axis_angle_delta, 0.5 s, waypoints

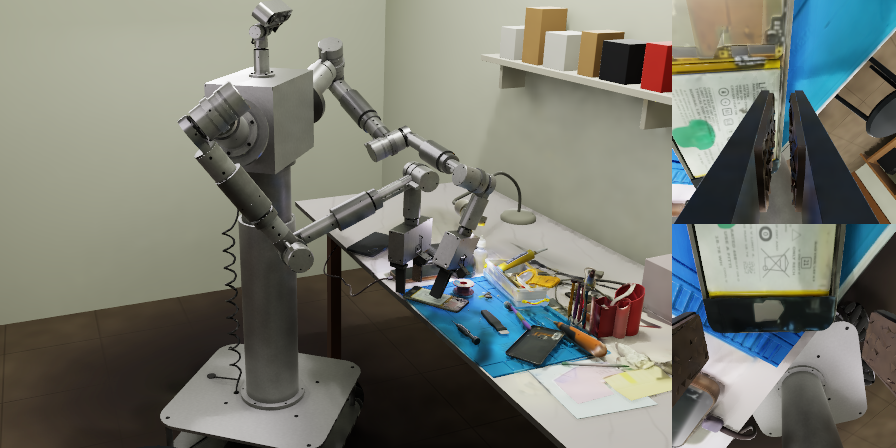R 434 -47 35, 0 -1 -100, -29 -96 1, 78. L 515 -89 38, -33 -22 -92, -20 -93 30, 7. Base. Camera 781 -1786 839, -28 90 -34, 95 30 0

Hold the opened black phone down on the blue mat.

right position: 0.3 0.3 -1.0
left position: 0.2 0.2 -0.9; rotation: -0.02 -0.42 0.91 0.2; gripper: 0.5
